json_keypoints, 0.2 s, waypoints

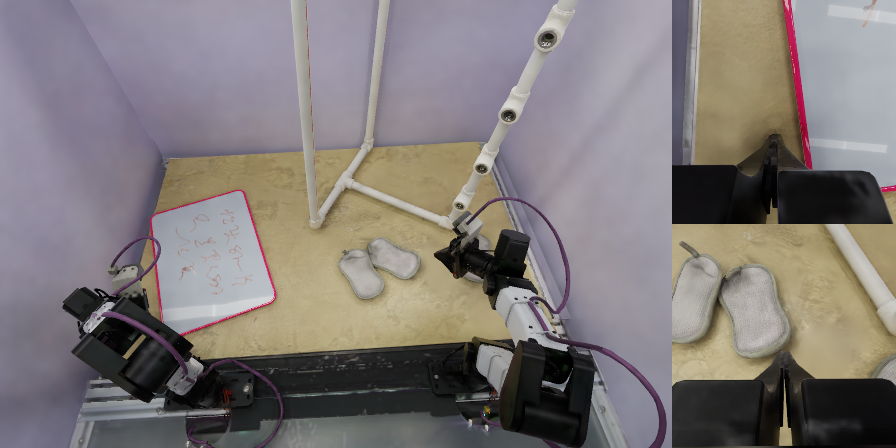R 277 -263 109, 72 58 -38, 61 -79 -4, 0. L 184 488 19, 58 9 -81, 15 -99 0, 0. Camera -158 10 915, 56 -2 -83, -5 -100 -2
{"right": {"points": [190.3, -332.7, 154.9, 270.7, -255.5, 109.4, 283.0, -271.3, 108.6]}, "left": {"points": [115.0, 477.0, 116.2, 185.7, 477.7, 18.8, 182.7, 497.5, 18.8]}}

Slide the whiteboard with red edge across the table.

{"right": {"points": [193.0, -331.7, 162.6, 269.9, -249.5, 119.7, 283.1, -264.6, 119.3]}, "left": {"points": [114.2, 477.2, 107.2, 186.7, 475.3, 11.0, 184.0, 495.1, 10.7]}}
